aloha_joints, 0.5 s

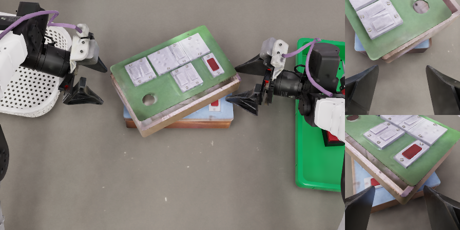R joints 0 117 65 19 -70 -31, 450 -155 90, 29 94 -18, 95 -30 -2, 77. L joints -3 129 109 -68 62 88, 435 146 106, -5 -88 -48, -100 4 2, 75. Camera -4 0 962, 39 -1 -92, 1 -100 2
[-0.055, 2.254, 1.898, -1.183, 1.076, 1.531, 0.87, -0.006, 2.044, 1.141, 0.333, -1.223, -0.544, 0.89]

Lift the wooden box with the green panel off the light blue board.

[-0.070, 2.290, 1.911, -1.128, 1.098, 1.499, 0.87, 0.008, 2.093, 1.373, -0.156, -1.201, -0.851, 0.88]
